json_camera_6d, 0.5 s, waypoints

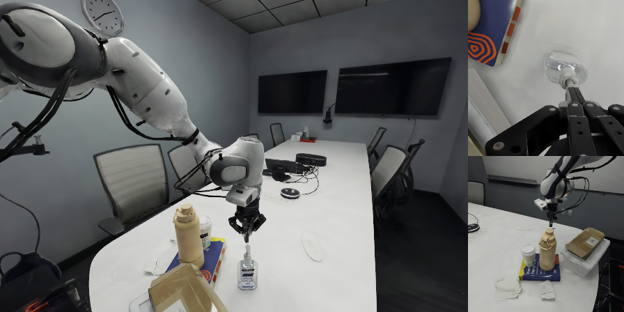R 42 282 646, -2 96 29, 97 -4 22, 0. Camera 653, -1 -96 -27
{"arm": {"position": [0.042, 0.282, 0.646], "rotation": [-0.225, -0.282, 0.933, 0.974, -0.044, 0.221], "gripper": 0.000}}

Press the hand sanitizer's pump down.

{"arm": {"position": [0.051, 0.293, 0.650], "rotation": [-0.225, -0.257, 0.940, 0.974, -0.070, 0.214], "gripper": 0.000}}
